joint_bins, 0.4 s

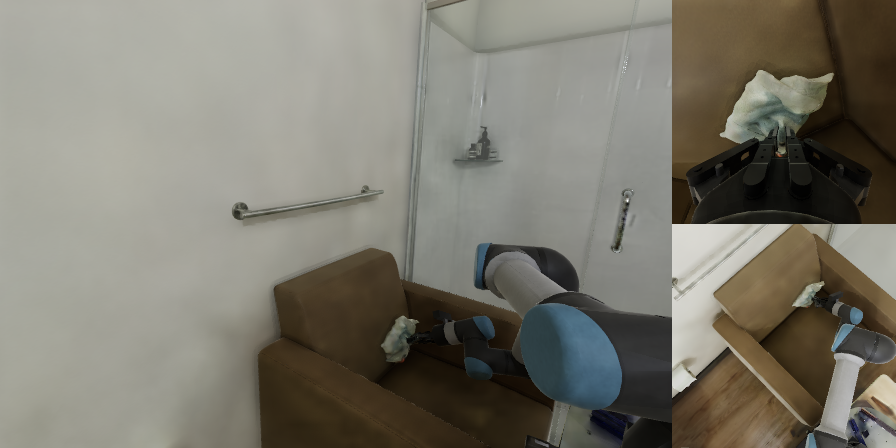R joints -243 5 62 -190 -37 -19, 627 -509 -274, 86 7 -51, -20 -86 -46, 9. Camera 150 542 448, 62 -75 -23, -77 -64 2

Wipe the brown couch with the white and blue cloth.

128 138 120 125 137 144 0
